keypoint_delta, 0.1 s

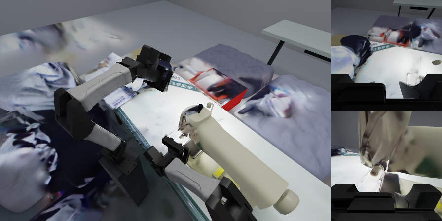R 103 701 354, 65 14 74, 76 -13 -64, 55. L -23 505 586, 45 66 60, 80 1 -60, 74. Camera 922, 1 76 65, 100 -1 0

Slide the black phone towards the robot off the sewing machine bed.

R507513520499493504505492497 L500500500500500500500500500
